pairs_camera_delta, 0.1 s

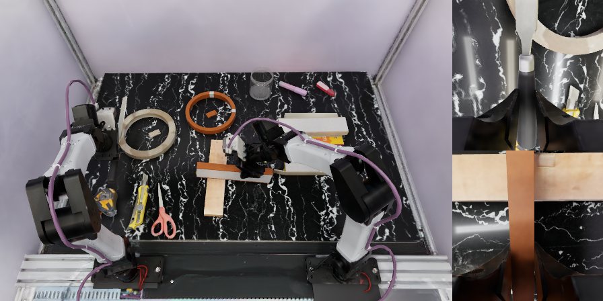R 52 69 1005, -67 36 65, 6 -85 53, 22. L -360 16 1006, 0 4 100, 100 -4 1, 19. Camera 949, -2 -52 -85

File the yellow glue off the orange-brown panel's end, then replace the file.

R: position x=+0 y=+0 z=+0 grip=-22 | L: position x=+38 y=-28 z=-13 rotation rx=+9.4 ry=+9.2 rz=-2.9 grip=-19
